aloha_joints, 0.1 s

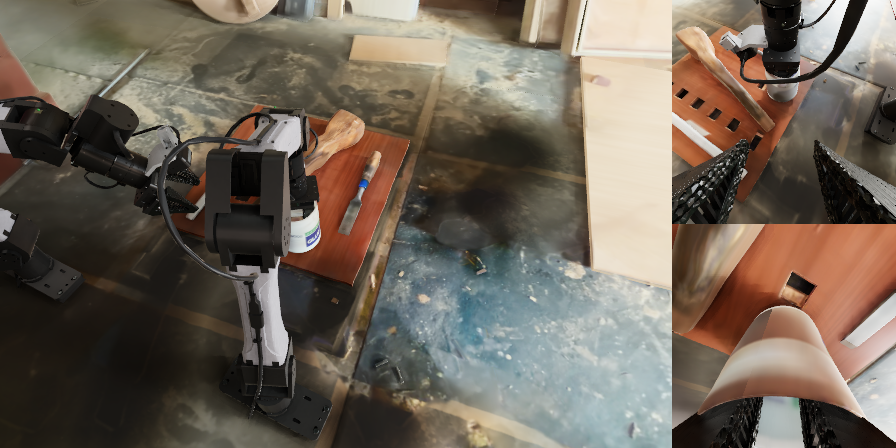R joints 22 109 85 -67 0 -13, 323 -169 96, -2 -1 -100, 56 -83 -1, 33. L joints -55 76 60 -29 0 0, 215 -14 207, 40 -58 -71, -82 -57 0, 70. Camera -117 -481 776, 54 27 -80, 43 -90 -1
[-0.967, 1.324, 1.046, -0.501, -0.007, -0.007, 0.74, 0.379, 1.898, 1.488, -1.176, -0.002, -0.226, 0.35]

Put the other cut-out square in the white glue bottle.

[-0.967, 1.324, 1.046, -0.501, -0.007, -0.007, 0.74, 0.379, 1.900, 1.503, -1.197, -0.003, -0.221, 0.31]
